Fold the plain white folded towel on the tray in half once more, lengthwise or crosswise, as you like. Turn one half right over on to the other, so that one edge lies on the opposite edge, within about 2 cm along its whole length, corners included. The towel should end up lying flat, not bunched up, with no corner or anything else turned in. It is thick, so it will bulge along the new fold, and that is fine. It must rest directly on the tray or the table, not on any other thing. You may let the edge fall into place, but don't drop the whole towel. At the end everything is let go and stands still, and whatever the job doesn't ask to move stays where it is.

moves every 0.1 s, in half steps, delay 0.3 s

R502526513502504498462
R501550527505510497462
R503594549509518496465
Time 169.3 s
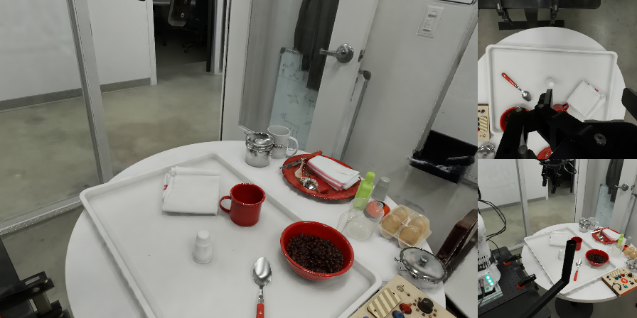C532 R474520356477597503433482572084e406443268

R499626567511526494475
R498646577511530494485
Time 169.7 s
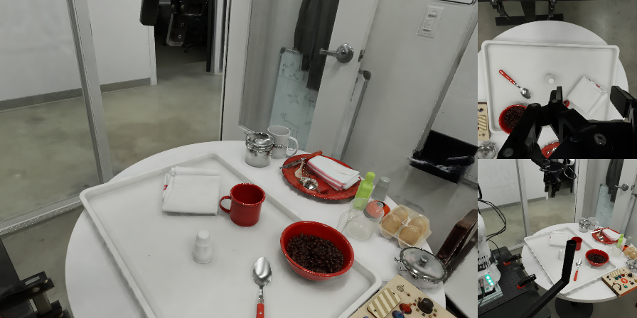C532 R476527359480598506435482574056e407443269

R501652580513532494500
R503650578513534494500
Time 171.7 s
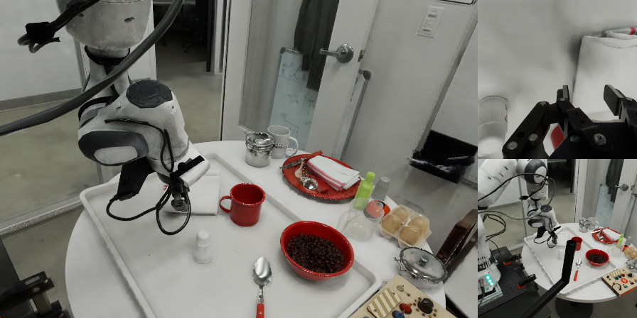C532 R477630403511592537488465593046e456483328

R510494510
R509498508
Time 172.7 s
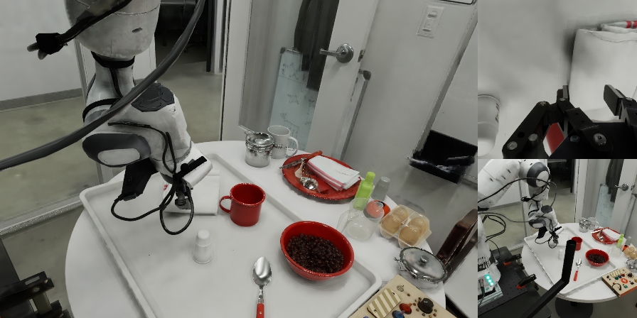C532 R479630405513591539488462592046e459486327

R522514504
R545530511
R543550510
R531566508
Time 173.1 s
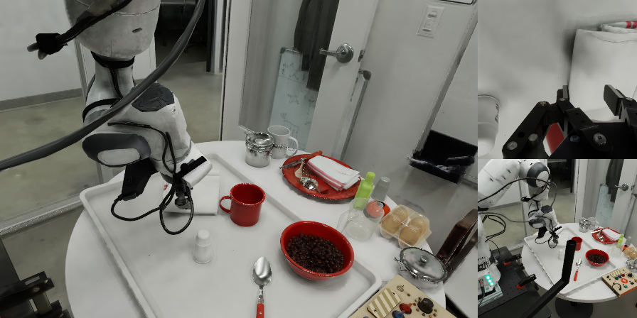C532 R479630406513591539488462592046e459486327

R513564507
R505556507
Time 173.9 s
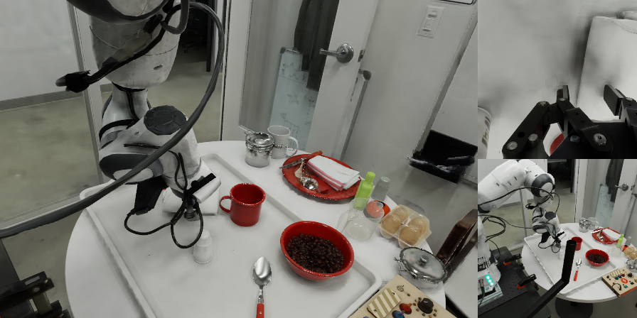C532 R483641408512591539488462592046e463496330

R507512497
R507510497
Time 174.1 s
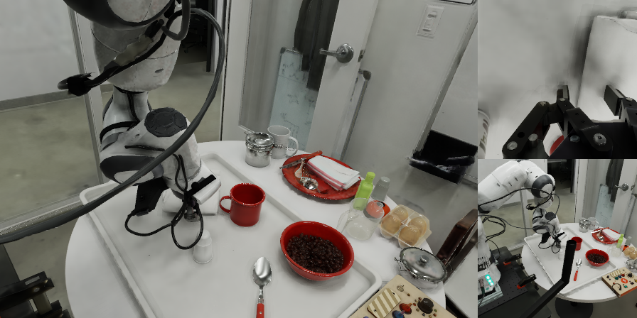C532 R484641408512591540488462592046e463497330

R505506497
R505506497
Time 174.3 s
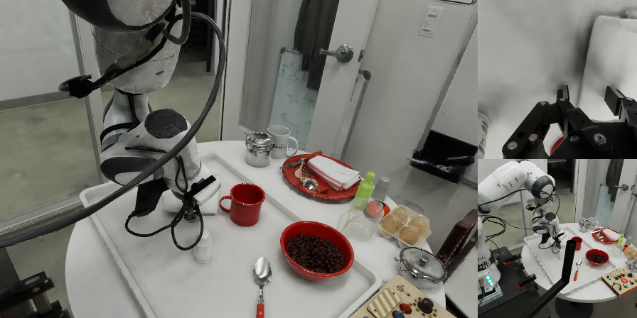C532 R484642408512591540488462592046e464498330

R505506497
R505506497
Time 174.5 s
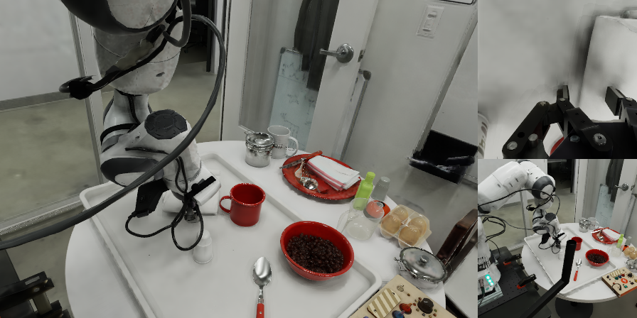C532 R484642408512591540488462592046e464498330

R505506497
R505506497
R503506496
R501506496
R501506496
R501506496
R501506496
R500496498498502502490
R500484500498502502490
R500484500498502502483
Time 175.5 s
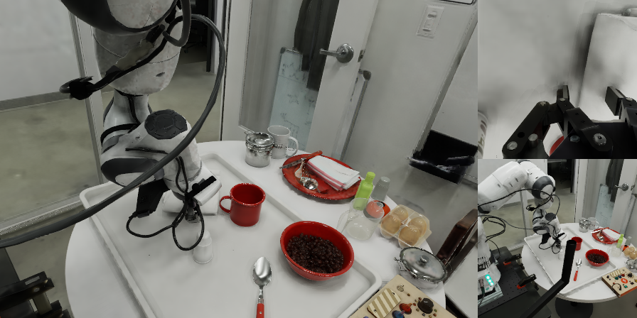C532 R484642408513591540488462592046e464498330

R496484499497502504490
R493486497497502504492
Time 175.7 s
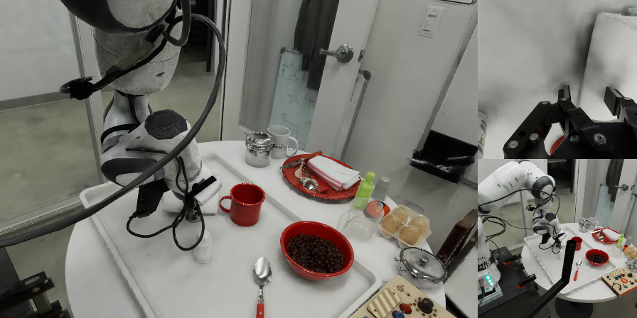C532 R485642408513591540487462592040e463498331

R491488492
R491488492499502506500
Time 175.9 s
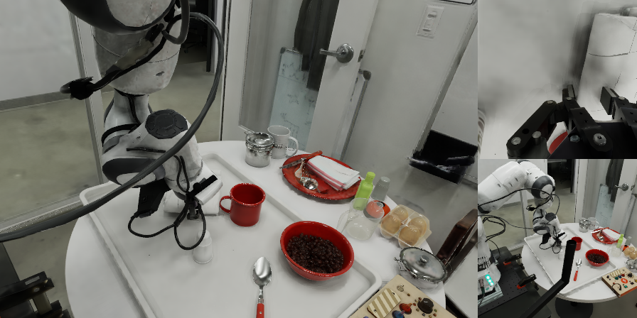C532 R485642409514591540487462592030e463498331

R491488492499504506500
R491488492499504506500
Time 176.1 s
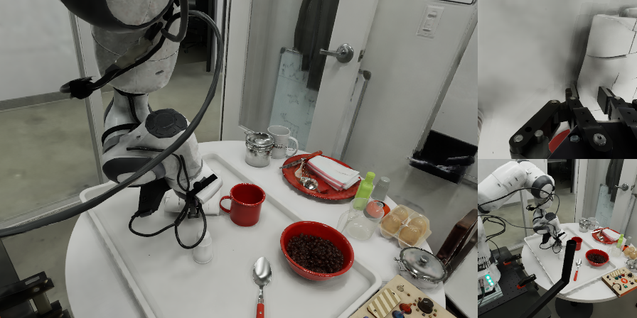C532 R485642409514591540486462592026e462498331

R491488492
R493488495
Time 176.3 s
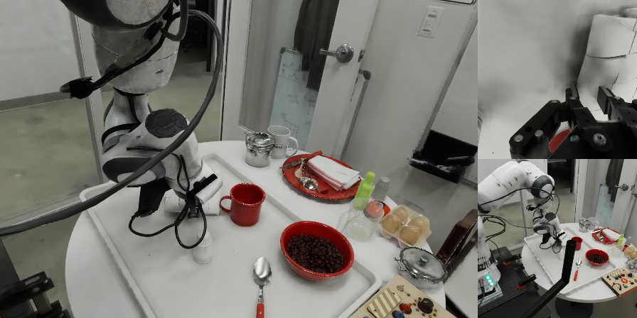C532 R485642409514591539486462592026e462498331

R493490495
R494494497500500500474
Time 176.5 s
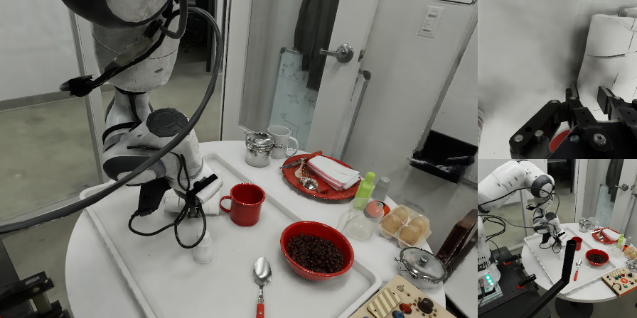C532 R485642409513591539487462592026e462497331

R496496497500500500474
R498498500500500500478
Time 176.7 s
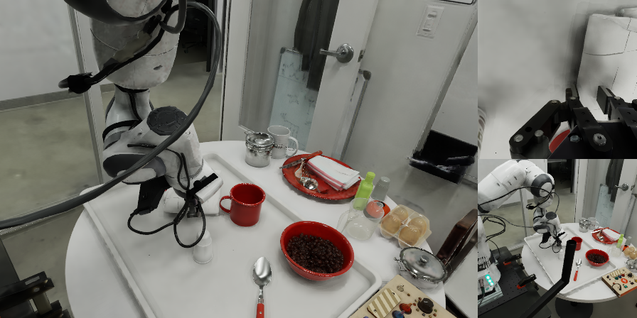C532 R485641409512591539488463592026e462497331

R500500502500500500488
R502502502500500500492
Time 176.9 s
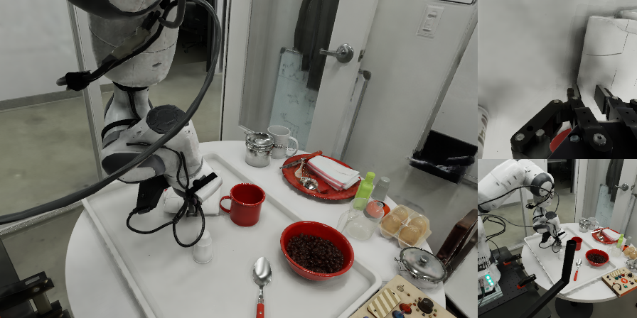C532 R484640408512591539488463592017e462496331

R502502502500500500492
R502502502500500500492
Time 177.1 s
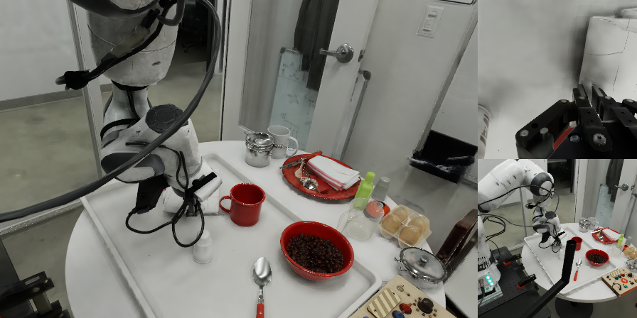C532 R484640408512591538488463592008e462495331

hold
hold
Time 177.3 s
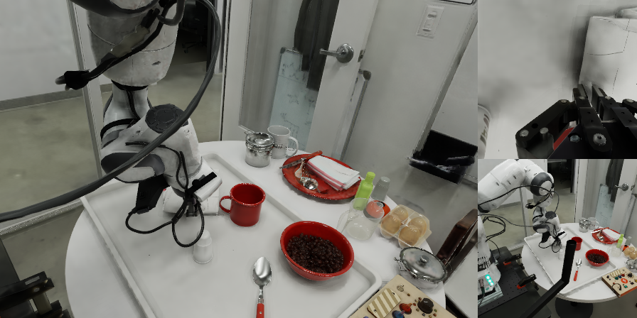C532 R484640408512592538488463592008e462495331

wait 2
R501484504494500499492
R501468506488500498492
R499448514480500496492
R497440526485500495492
R494428533483500495492
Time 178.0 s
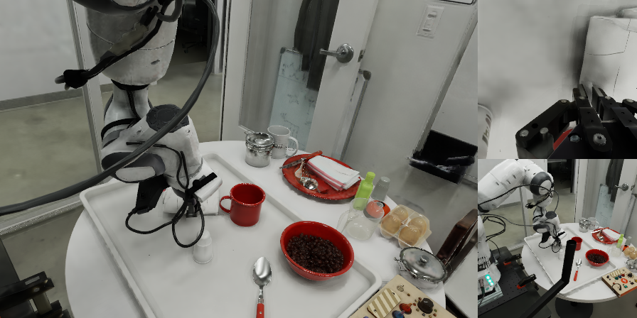C532 R484641407512592537489465593008e459494332

R491444527489500496492
R496450530481500494492
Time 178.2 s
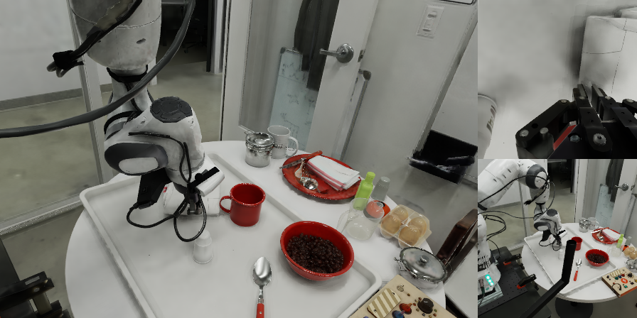C532 R485638407512594532488470595008e451490336

R499452538474500495492
R502456555469498494492
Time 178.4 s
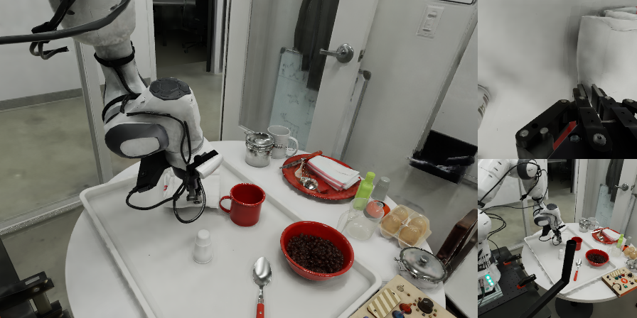C532 R484632410513595528488473596008e439485339

R498458575465498491492
R499480589465496489492
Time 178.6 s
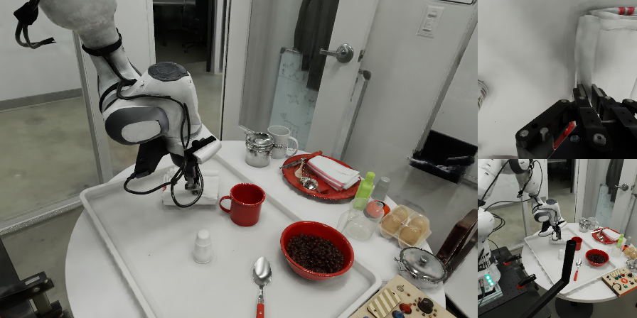C532 R483627413513596524489477597008e429482341

R508506595464496487492
R518538599462496485492
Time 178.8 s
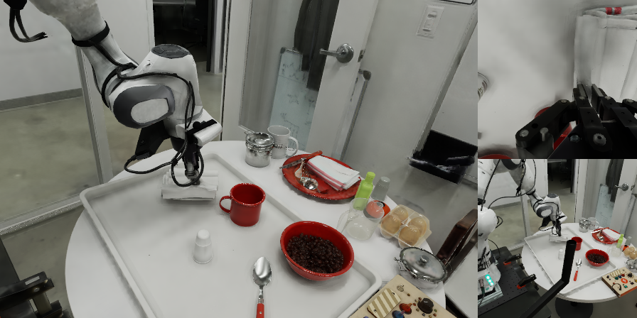C532 R481621417512598517489485598008e419482343

R521558602460494484492
R524578598464494485492
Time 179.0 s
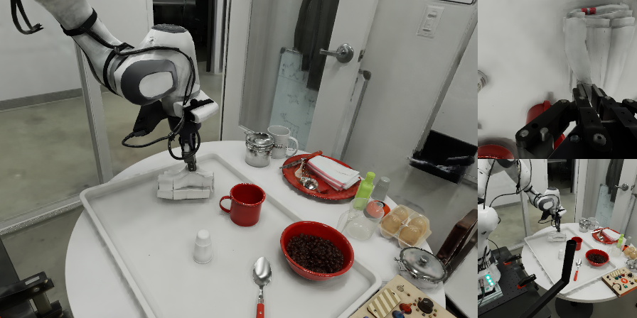C532 R478616423512599509489492599008e413483344

R523588592468494486492
R527590574478494488492
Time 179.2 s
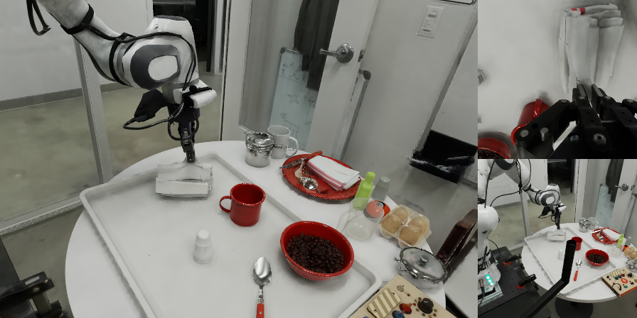C532 R477615429512599500489501599008e411489347

R530586559488494490492
R529570538493494493492
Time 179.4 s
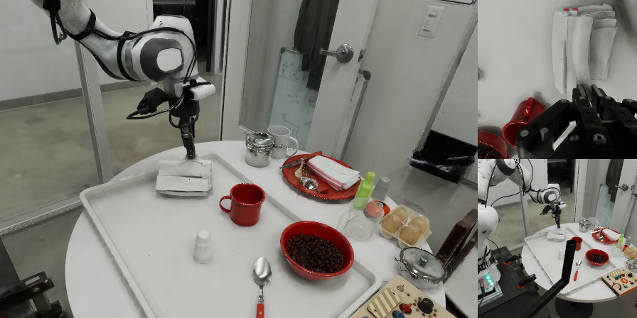C532 R476617435514599492489510599008e411497351

R526552523495494493492
R522536514495494495492
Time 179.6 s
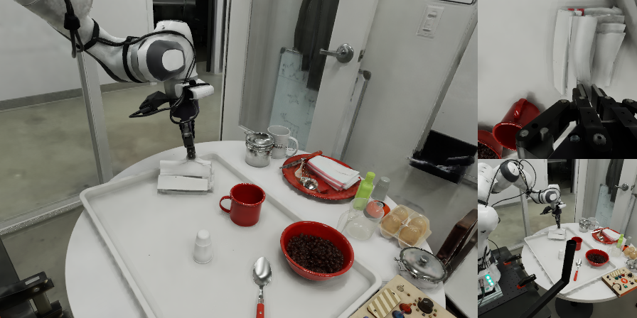C532 R476621440516598487490515598008e413506353

R517528509497494495492
R515528505497494495492
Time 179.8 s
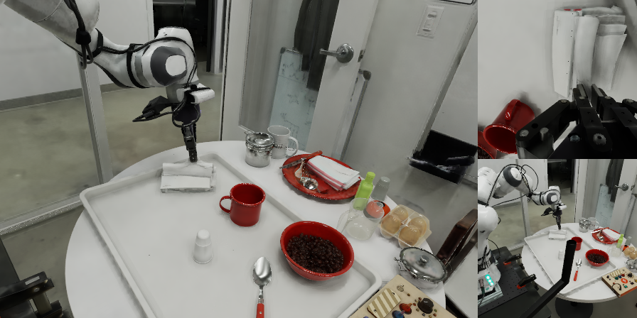C532 R477624443517598486490516598008e415512354

R516530503497494495492
R514528503
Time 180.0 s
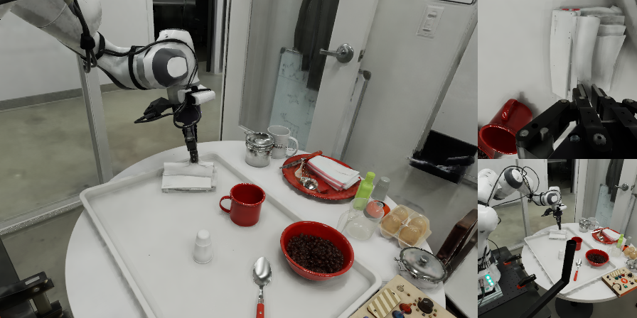C532 R478625444517598486489516598008e416513355

R507522505
R501514504
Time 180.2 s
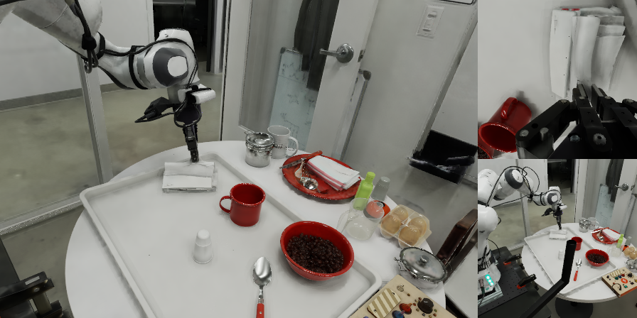C532 R478625444518597485489517598008e416514355

R498512502
R496510499
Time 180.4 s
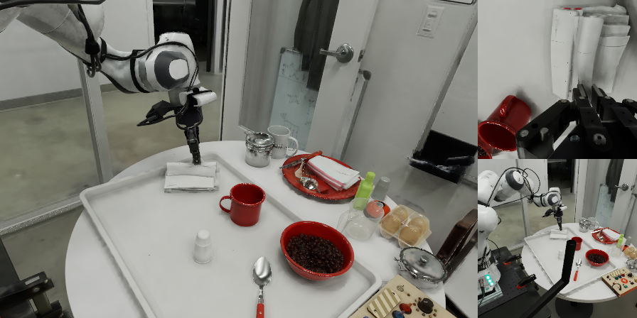C532 R480627444520597485488518598008e417516355

R496510497
R497508495
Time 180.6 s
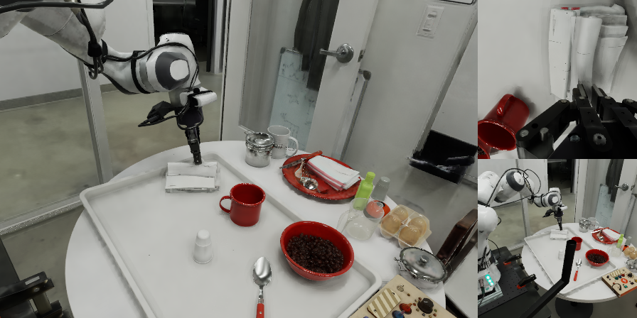C532 R480627444520597485487518598008e418517355

R497508495
R497508495
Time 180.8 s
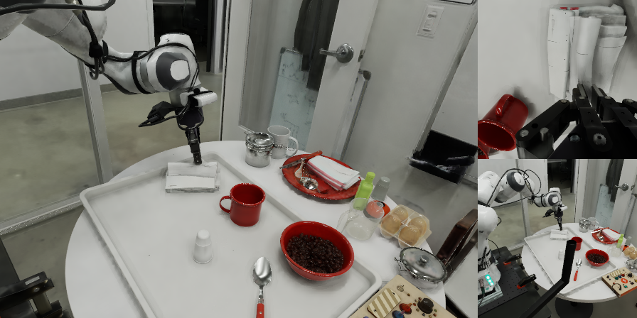C532 R480627445520597485487518598008e418517355

R497508495
R497508495
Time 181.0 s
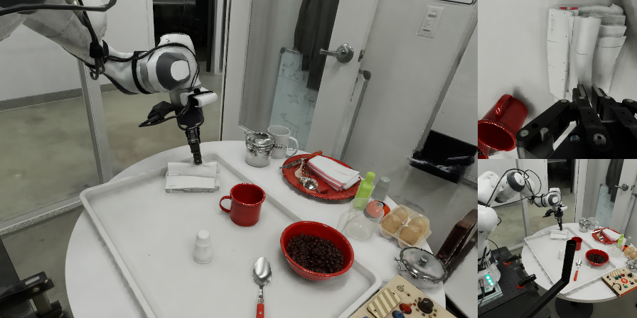C532 R480628445520597485487518598008e418517355

R497508495
R497508495
R497506495
R497506495
R497506495500502502514
R497506495500502502512
R497506495500500502512
R495506495
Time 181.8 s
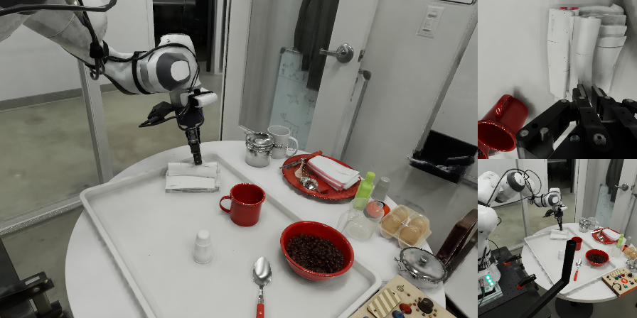C532 R480628445520597485487518598008e418517355

R494504497
R494504497
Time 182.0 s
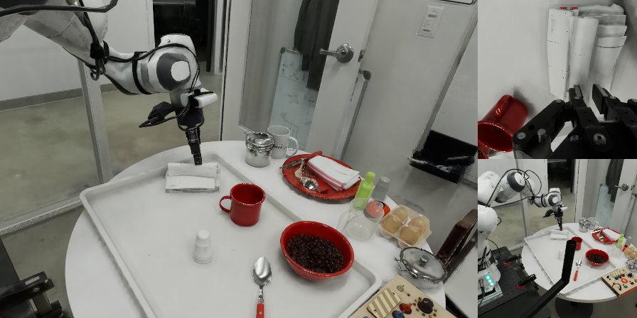C532 R480628445520597485487518598019e418518355

R494504497
R494504497
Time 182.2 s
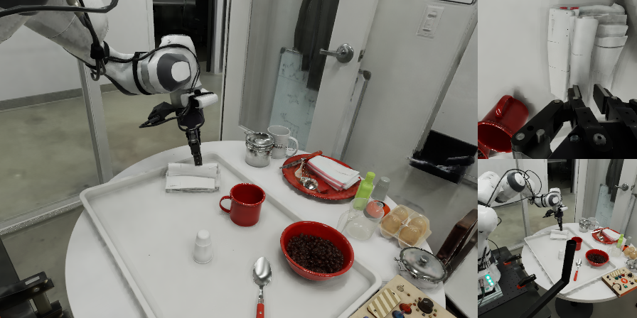C532 R480628444520597485487518598021e418518355

R494504497
R494504499
R494504499
R493500513508500501500
R491498527516500503500
R488498541524500504500
R487496544529500506500
R484480532529502508515
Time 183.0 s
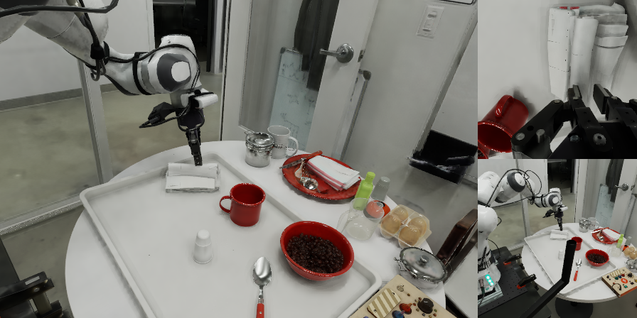C532 R480628445520597486487517598021e419518355

R483460517525502507515
R474416497521500508536
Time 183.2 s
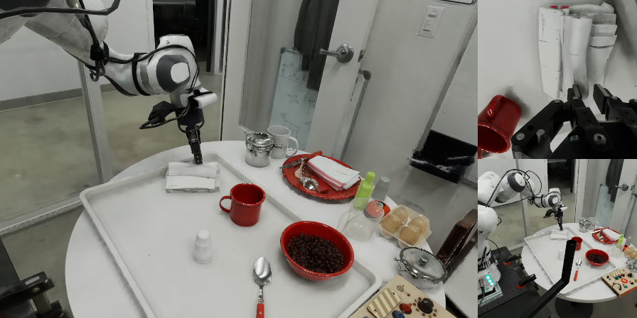C532 R480628449520598491487512598021e419518355

R461378482519500508527
R450352464517498509540
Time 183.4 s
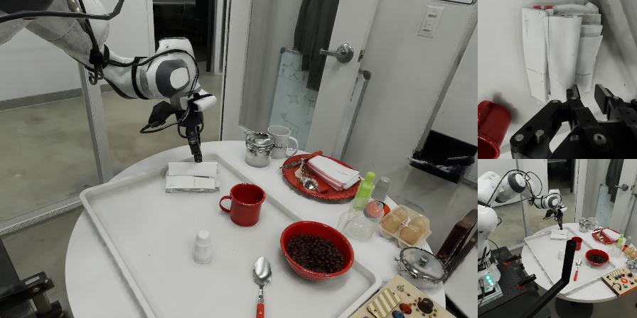C532 R480630452520598497487505599028e419518355

R443340446513498509540
R452376444508496510532
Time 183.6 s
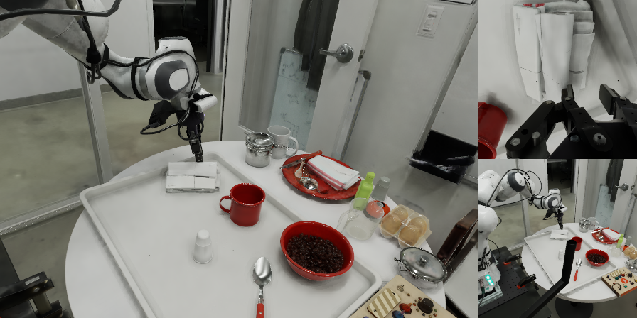C532 R480627453520598502488500599039e418515355

R461400440505496507523
R470420441503496507514
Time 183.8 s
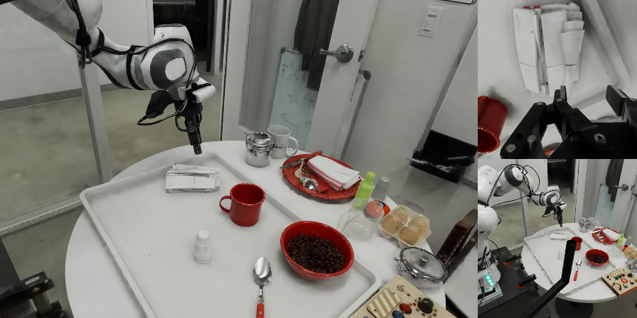C532 R478619454520598506488496599057e415507353

R481442450501498504505
R486456459
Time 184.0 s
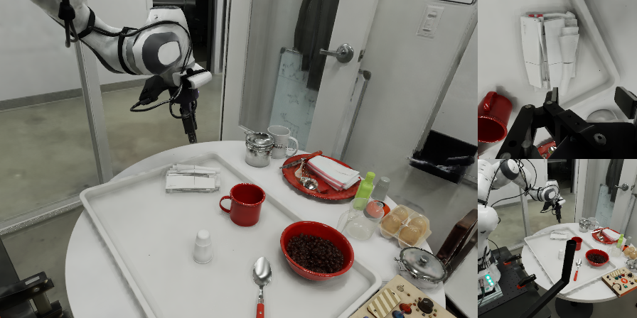C532 R475610452518598508488495599075e413499351

R490466468
R491472472
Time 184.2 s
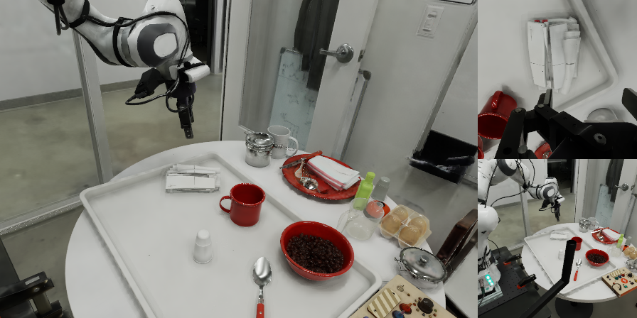C532 R474606450517598508489494599085e411494349

R493472474
R494470477
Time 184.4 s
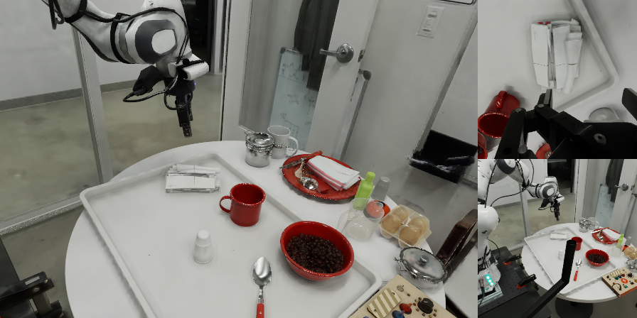C532 R473605449517598507489494599085e411492349

R492474476
R494486477
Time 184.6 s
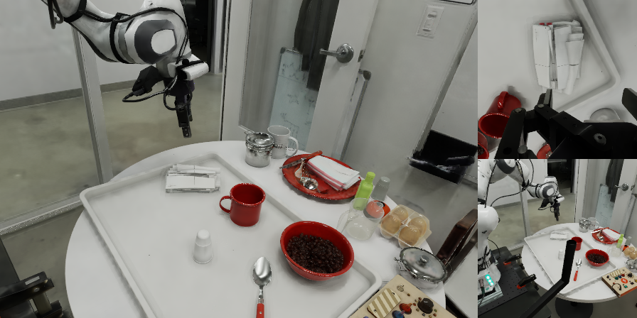C532 R473605448517598507489495599085e411491348

R497500475
R502512480
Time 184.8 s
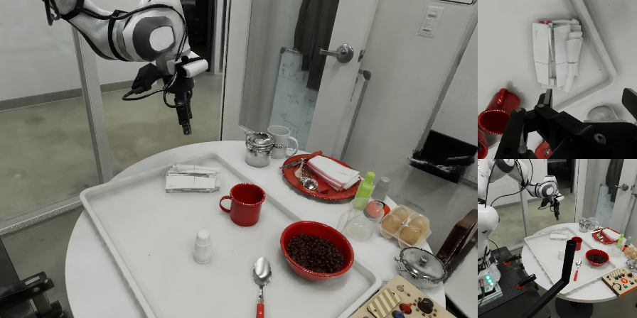C532 R473602449518598509487494599085e410490348

R504514489
R504512499
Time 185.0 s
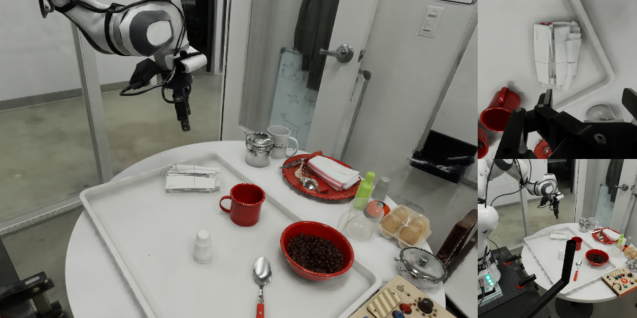C532 R472600447517598509487493599085e409487346

R501506504
R500502508
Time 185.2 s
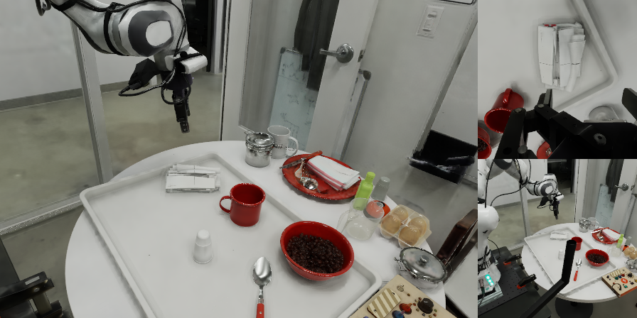C532 R472600445516598509487493599085e409486346

R500502510
R500502508
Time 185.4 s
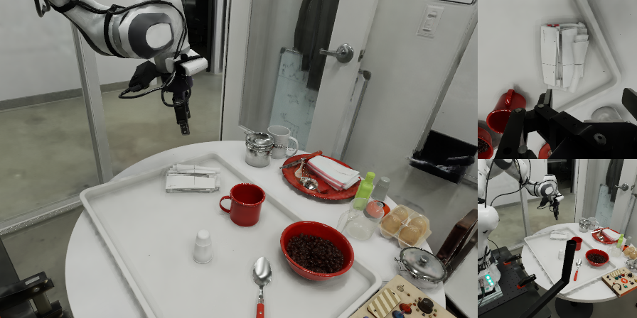C532 R472601444516598508488494599085e409486346

R502502509
R502502509
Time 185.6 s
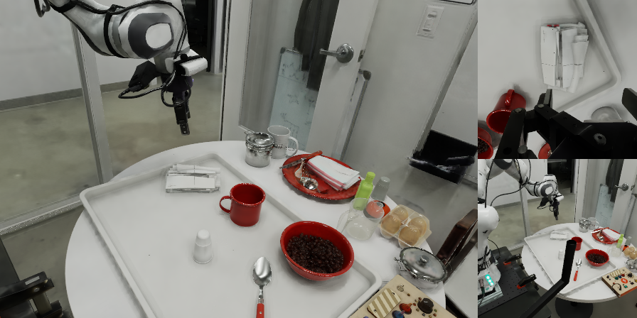C532 R472601444516598508488494599085e409486346

R503502507
R503504507
R503504505
R503504505
R504504503
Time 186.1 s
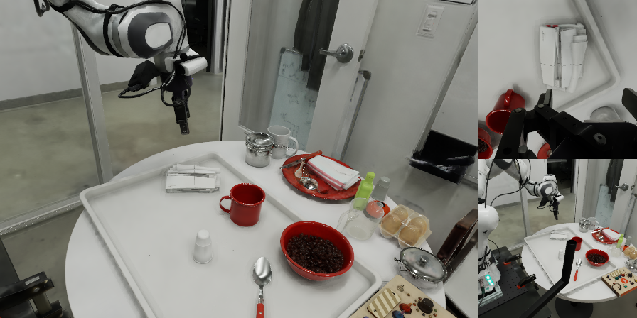C532 R472601445516598509487493599085e409486346

R504502501
hold
